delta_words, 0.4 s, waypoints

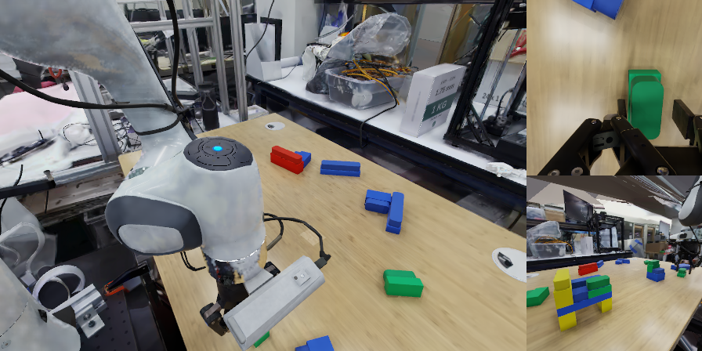R -50 476 257, 1 100 1, -79 2 -62, 51. Camera 508, -3 56 83, 100 5 0

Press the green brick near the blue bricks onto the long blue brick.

R right 7 down 11 ccw 1 tipleft 1 open 1
